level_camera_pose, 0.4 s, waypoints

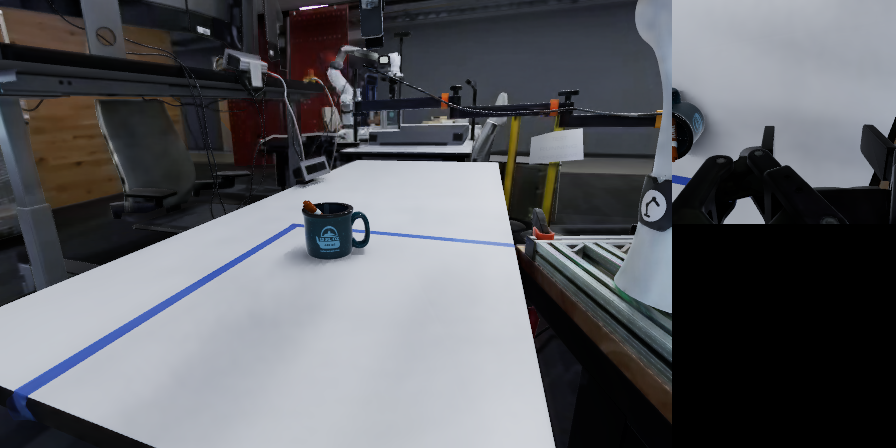R 44 -78 448, 5 100 -2, -14 -1 -99, 66. Camera 275, -1 29 96, 100 3 0
R511480362505600498486499401066

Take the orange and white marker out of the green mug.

R499506396516599502510500400030
